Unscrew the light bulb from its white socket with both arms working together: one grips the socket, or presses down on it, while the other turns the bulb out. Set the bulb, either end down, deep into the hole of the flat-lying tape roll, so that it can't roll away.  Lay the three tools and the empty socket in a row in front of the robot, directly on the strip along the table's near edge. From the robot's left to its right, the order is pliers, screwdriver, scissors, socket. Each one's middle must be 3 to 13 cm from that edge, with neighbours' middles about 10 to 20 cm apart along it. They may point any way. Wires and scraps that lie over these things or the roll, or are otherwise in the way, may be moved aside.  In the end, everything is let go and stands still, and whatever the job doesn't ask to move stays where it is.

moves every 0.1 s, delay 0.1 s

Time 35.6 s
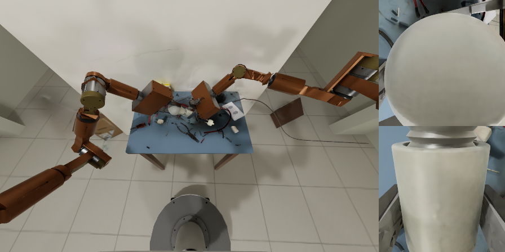C562 R496630338432571482476500597035e625576324 L482611335568571518572431502057e387625294 E500562

L487486497
L485484497
L491490498
L498497500
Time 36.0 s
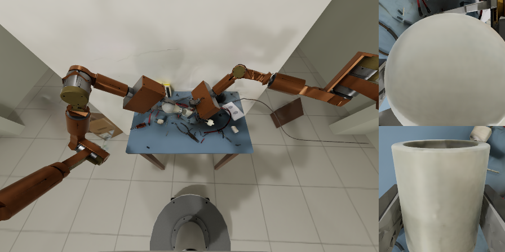C562 R496630338432571482476500597035e625576324 L477606334568571519572431502057e386623296 E500562

hold
hold
R501502495500499499490e500499500
R503509483500498494490e496493503
R508517469500496488490e491485506
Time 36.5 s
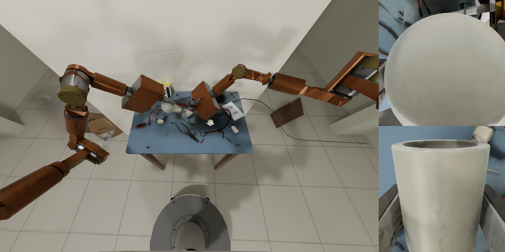C562 R496631335435573482474501597035e623574324 L477606334568571518572431502057e385623296 E500562

R515522460500495483490e487479508
R524526459502496479490e484473509
R534528463505497476490e482469509
R544527471508498475490e482466508
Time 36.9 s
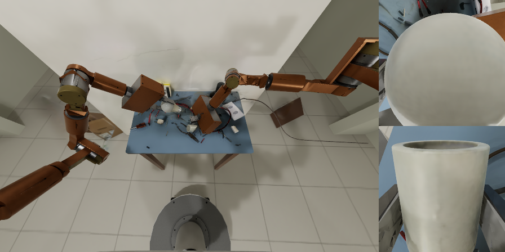C562 R507643318462590481471508595035e618564328 L477606334568571518572431502057e385623296 E500562

R549523481510499477490e483465507
R549517491511500479490e485467505
R545512499511501482490e486471503
R535506503509501488490e490477502
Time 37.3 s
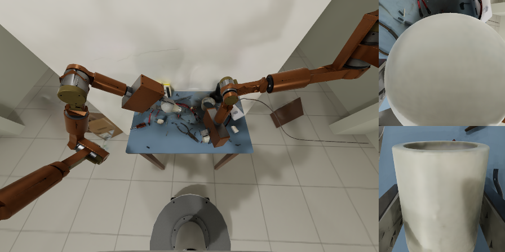C562 R528651312493600495474503597035e612551330 L477606334568571518572431502057e385623296 E500562

R521502503506501493490e495486501
R508501502503500497490e498496500
R501501500
hold
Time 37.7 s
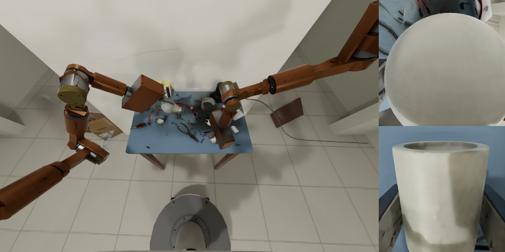C562 R534652313499600501475499597035e609547331 L477606334568571518572431502057e385623296 E500562

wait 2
L505501500500502500500e502499502
L518503501503507502500e507493509
L534506502506513505500e513484518
L547510503508518508500e520476526
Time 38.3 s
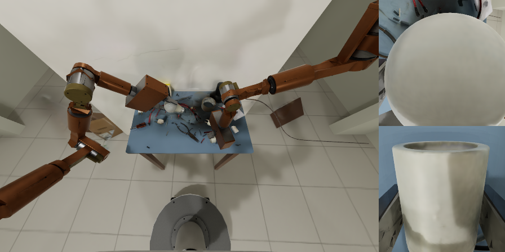C562 R533652313499600501475499597035e609547331 L484607334567573514574434491057e389618301 E500562

L555513506510522509500e525468531
L557517509512524511500e528462533
L554520514514524512500e531455533
L549521522515522513500e532451531
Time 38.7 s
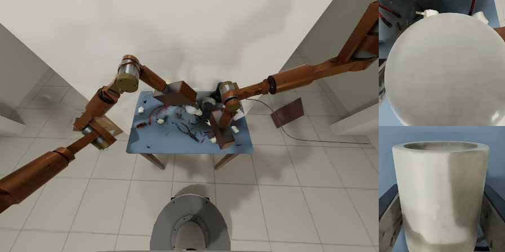C562 R534652313499600501475499597035e609547330 L509616338558582506574451453057e400603313 E500562

L540521531517520514500e532448527
L530517540517518513500e530448522
L520512547516514512500e527450518
L512505549516511511500e523455513
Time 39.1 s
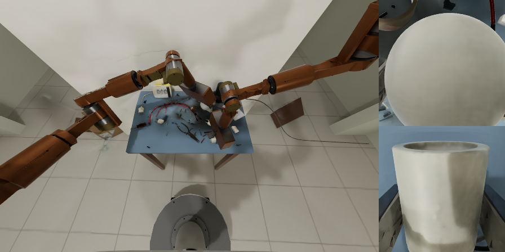C562 R534652313499600501475499597035e609547330 L522624354543590513563481425057e412583323 E500562

L506499546514508509500e519462509
L502495537511505507500e514471505
L500496523506503504500e508483503
L500498508e502494501
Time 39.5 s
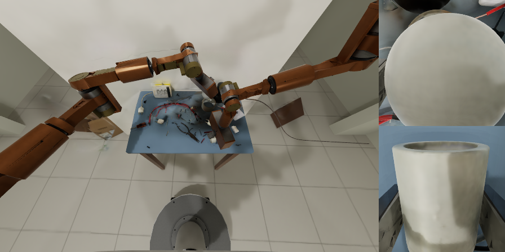C562 R534652313499600501475499597035e609547330 L524623370535591524557500418057e419570326 E500562

hold
hold
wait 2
R500501500 L500506500
R500503500 L500512500
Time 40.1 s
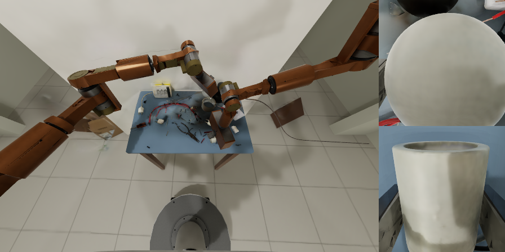C562 R534652313499600501475499597035e609547330 L524624370535591524557500418057e419570326 E500562

R500504500 L500514500
R500504500 L500515500
R500502500 L500511500
R500502500 L500510499
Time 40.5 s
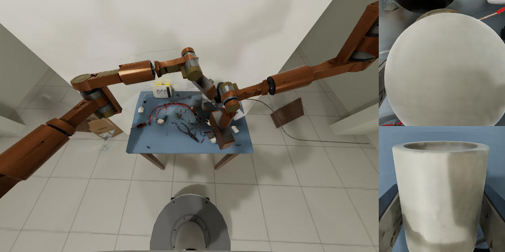C562 R534653313500600501475499597035e609547330 L524630370535591524557500418057e419572325 E500562

R500504500 L500512500
R500504500 L500514500
R500504499 L499515500
R500503499 L500510500
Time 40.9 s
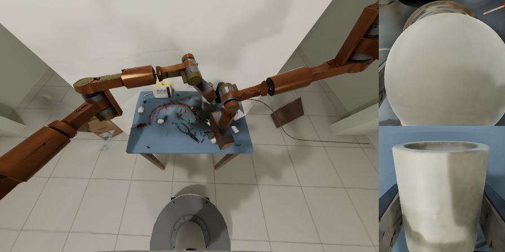C562 R534654313500600501474499597035e609548330 L524635370535591524557500418057e420575324 E500562

R500503500 L502510501
R500505500 L504512503
R500506500 L505512503
R500505500 L505513502
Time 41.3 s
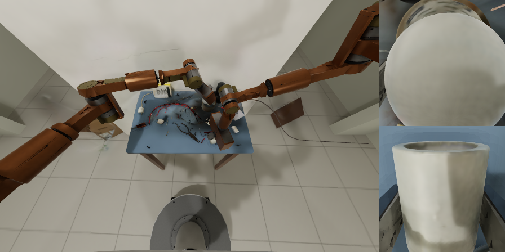C562 R534656313500600501475499597035e609549330 L525639371535591524557500418057e422577323 E500562

R499505500 L505513503
R499506500 L505513503
R500505500 L503509502
R500505500 L502505501
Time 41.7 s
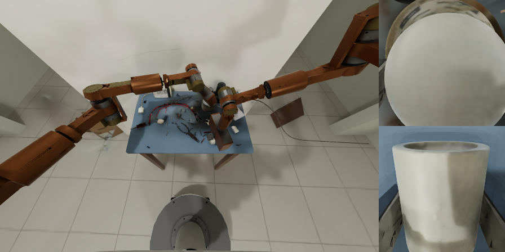C562 R534658313500600501475499597035e608551330 L527644372535591524557500418057e424579322 E500562

R500503500 L501502501
hold
R500500500500500500514 L500500500500500500519
R500500499500500500514 L500500499500500500519
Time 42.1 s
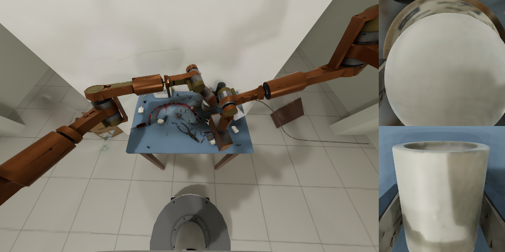C562 R534659313500600501475499597040e608551330 L527645373535591524557500418071e425579322 E500562

R500500500500500500508
hold
hold
hold
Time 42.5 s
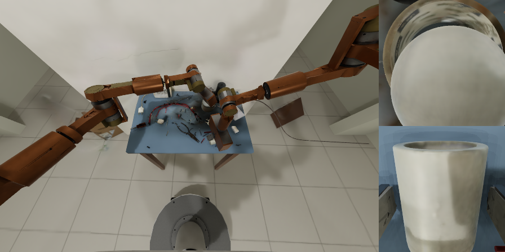C562 R534659313500600501475499597049e609550330 L527645373535591524557500418076e424579322 E500562

hold
R500489499 L498495499
R500478500 L496489497
R519472504 L490472492
R540469507 L483457489
R543471508 L483462483504508502460
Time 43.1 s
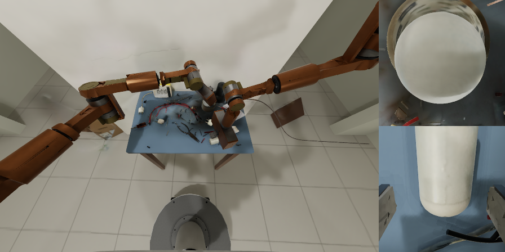C562 R541648314499600501474499597049e617543329 L523634368535591523556500417076e419576324 E500562

R539474507 L486473475507515504460
R539475506 L486476472506516504481
R539475507 L486476472506517504495
R538476507 L486475473507517505500
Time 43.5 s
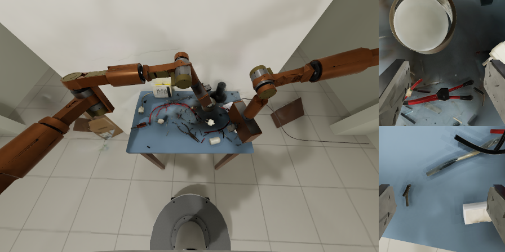C563 R558637316499600501474499597049e636533324 L517623356535591524534511407037e410570328 E500562

R538476506 L486476472507516505500
R522486504 L492486484512530508500
R505496502 L498497497517545511500
L499499501517546512500
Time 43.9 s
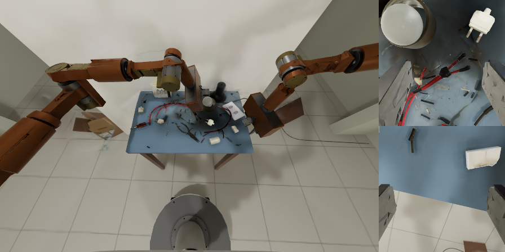C563 R569631318500600501475499597049e647528319 L514617349535590524485531406036e406564330 E500562

L499499501518546513500
Re499494500 L500499501510525507500
Re499494500 L500500501501503501500
hold
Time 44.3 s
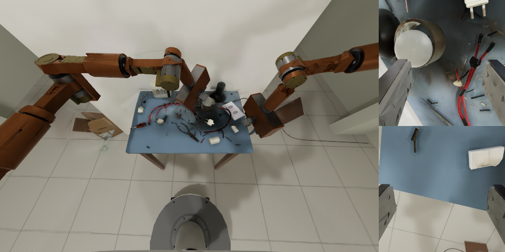C563 R569631318500600501475499597049e647527319 L514616349535591524446540426036e405559331 E500562

hold
L494518484496502506500e507504499
L478554449487508521500e524510496
L464570423481512531500e537515492
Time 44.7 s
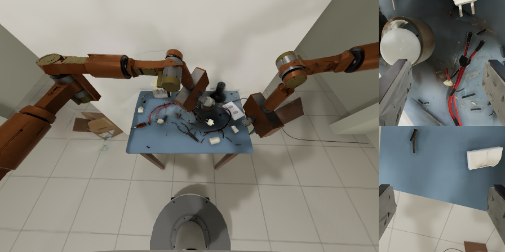C563 R569631318500600501475499597049e647527319 L508627340522597514438525425036e408561330 E500562

L469549436485510525500e531513492
L487518473494505510500e514506496
L498503496
hold
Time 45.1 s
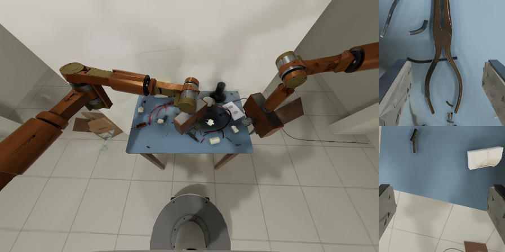C563 R569631318500600501475499597049e647527319 L501640323500600500428500430036e417566328 E500562

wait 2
L500519502e501510498
L499553506500498500500e501529493
L496560505e500533491
L497530500e500517495
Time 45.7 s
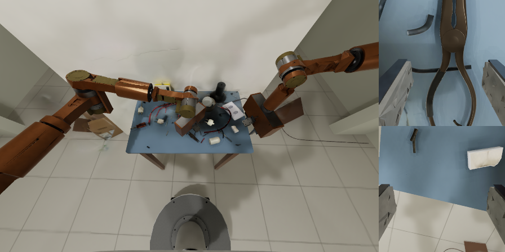C563 R569631318500600501475499597049e647527319 L500657326500600500430500429036e416571326 E500562

L500506499
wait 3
L500501500
L500502500
L500502500
L500503500
L500503500
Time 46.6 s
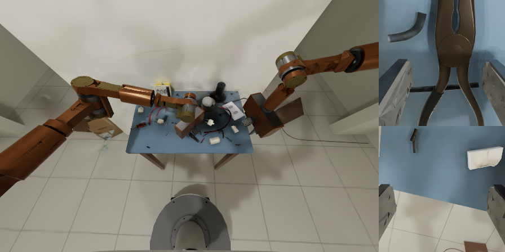C563 R569631318500600501475499597049e647527319 L500658325501600500430501429036e416574325 E500562

L500503500
L500503500
L500503500
L500502500
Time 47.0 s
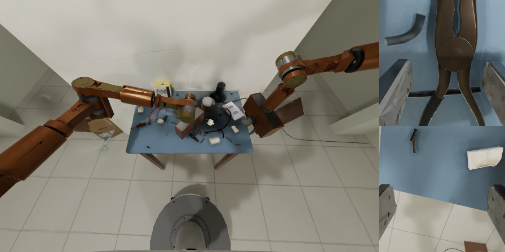C563 R569631318500600501475499597049e647527319 L500659325501600500430500429036e416575325 E500562

L500502500
L500503500
L500503499
L500503500
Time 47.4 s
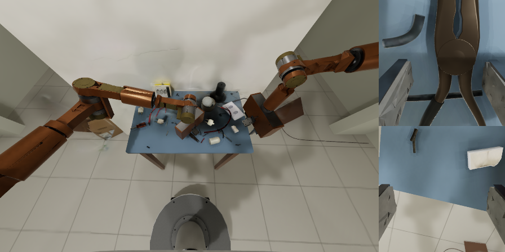C563 R569631318500600501475499597049e647527319 L500660325501600500430500429036e416576325 E500562

L499503500
L500502500
L500503500
L500500500
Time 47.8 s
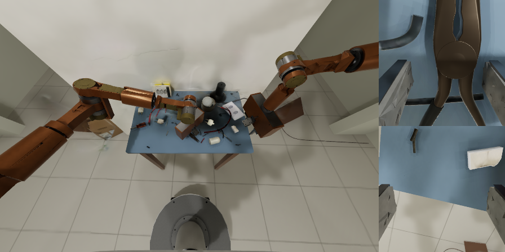C563 R569631318500600501475499597049e647527319 L500661325501600500430501429036e416576325 E500562

L500500500
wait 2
L500501500500500500464
L500501500500500500464
L500501500500500500481
L500501500500500500482
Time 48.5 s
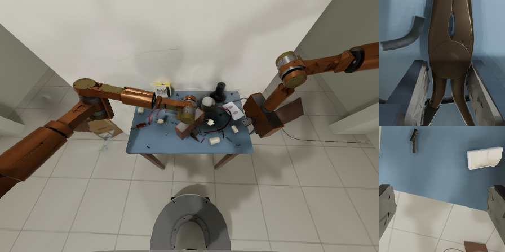C563 R569631318500600501475499597049e647527319 L500661325501600500430501429019e416576325 E500562

L500500500500500500482
L499494500
L499488500
L500476500
L501466500
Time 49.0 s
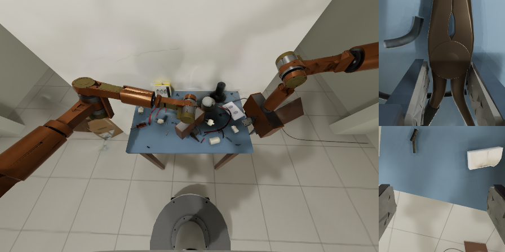C563 R569631318500600501475499597049e647527319 L500656325501600500429500429019e415574326 E500562

L487469499500491500490
L474475496500483500490
L469477496500482500490
L469477496500482500490
